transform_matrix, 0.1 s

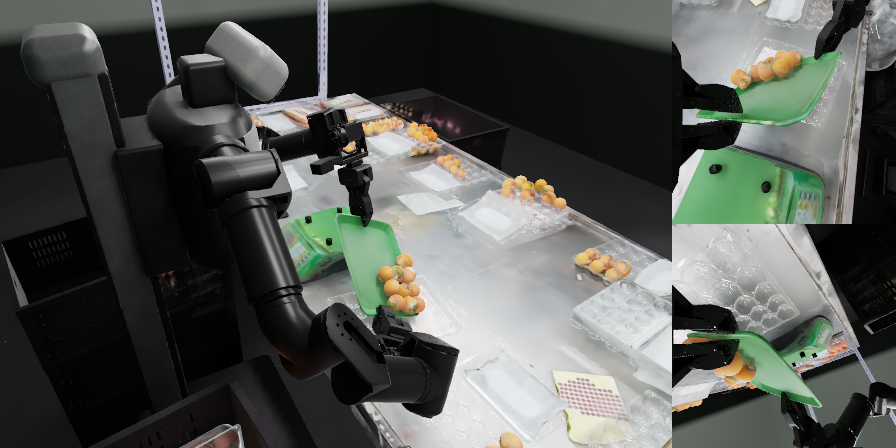R 317 -209 93, 30 90 -31, 45 16 88, 5. L 405 22 197, 4 -31 -95, -26 91 -31, 7. Camera -179 -940 919, 39 75 -54, 89 -46 0
right matrix: -0.841 0.449 0.301 0.317 0.406 0.157 0.900 -0.209 0.357 0.879 -0.315 0.093; gripper: 0.005
left matrix: -0.963 -0.265 0.041 0.405 -0.264 0.913 -0.310 0.022 0.044 -0.309 -0.950 0.197; gripper: 0.007

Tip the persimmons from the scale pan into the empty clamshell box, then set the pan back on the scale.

right matrix: -0.839 0.432 0.330 0.317 0.410 0.104 0.906 -0.204 0.357 0.896 -0.264 0.092; gripper: 0.000
left matrix: -0.971 -0.233 0.063 0.404 -0.241 0.935 -0.259 0.024 0.001 -0.266 -0.964 0.202; gripper: 0.000
